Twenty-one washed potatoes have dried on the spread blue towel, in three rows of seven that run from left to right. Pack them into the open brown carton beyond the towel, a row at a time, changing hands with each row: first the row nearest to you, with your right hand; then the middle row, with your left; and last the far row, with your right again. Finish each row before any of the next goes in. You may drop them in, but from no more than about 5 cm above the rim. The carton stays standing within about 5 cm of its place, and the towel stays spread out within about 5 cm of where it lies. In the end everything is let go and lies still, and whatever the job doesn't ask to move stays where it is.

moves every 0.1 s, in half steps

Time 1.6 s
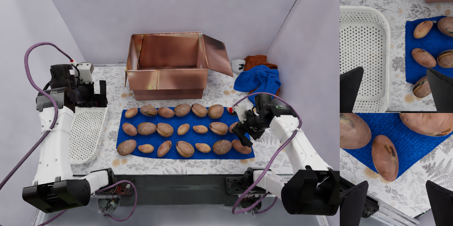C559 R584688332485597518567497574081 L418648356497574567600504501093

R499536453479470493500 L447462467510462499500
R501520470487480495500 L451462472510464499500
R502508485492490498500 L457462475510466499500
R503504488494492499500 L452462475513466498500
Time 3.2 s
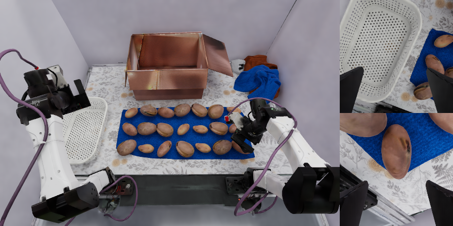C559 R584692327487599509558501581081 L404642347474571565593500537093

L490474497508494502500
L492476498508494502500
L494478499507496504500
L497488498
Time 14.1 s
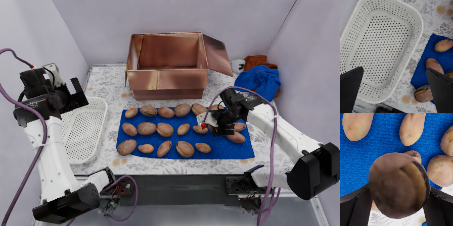C559 R549681344463592511484482597061 L402638347471568567592500540093

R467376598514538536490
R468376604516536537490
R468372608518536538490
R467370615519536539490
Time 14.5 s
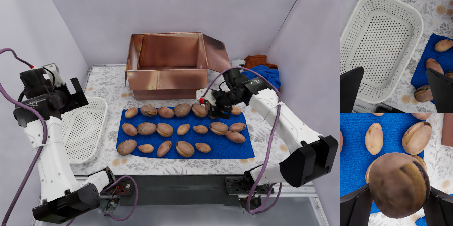C559 R544666358453585523504476597061 L402638347471568567592500540093

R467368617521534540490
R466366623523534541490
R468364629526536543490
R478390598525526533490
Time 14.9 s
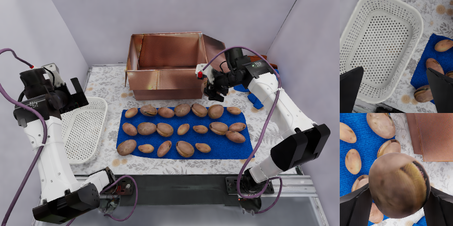C559 R539653374445576534523475594061 L402638347471568567592500540093

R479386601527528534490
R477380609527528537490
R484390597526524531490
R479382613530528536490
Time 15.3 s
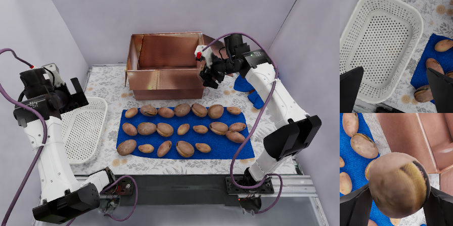C559 R535645385441569543537476590061 L402638347471568567592500540093

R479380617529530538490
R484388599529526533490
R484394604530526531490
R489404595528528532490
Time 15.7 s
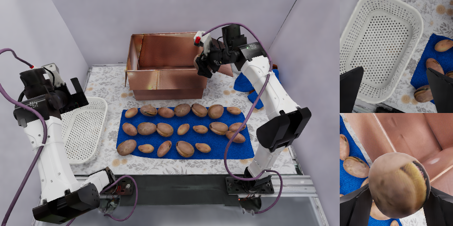C559 R530639396439561550549480585061 L402638347471568567592500540093

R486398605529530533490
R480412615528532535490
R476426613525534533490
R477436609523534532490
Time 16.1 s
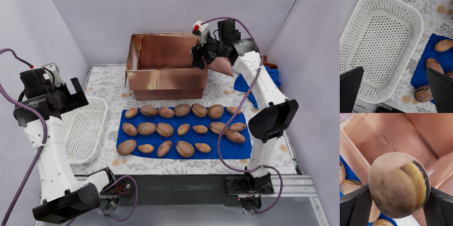C559 R526639409438555557561488578061 L402638347471568567592500540093

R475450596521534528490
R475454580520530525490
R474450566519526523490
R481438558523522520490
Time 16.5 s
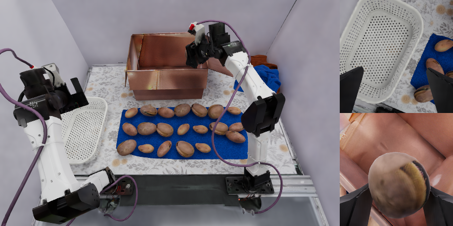C559 R521647416441555560570498571061 L402638347471568567592500540093

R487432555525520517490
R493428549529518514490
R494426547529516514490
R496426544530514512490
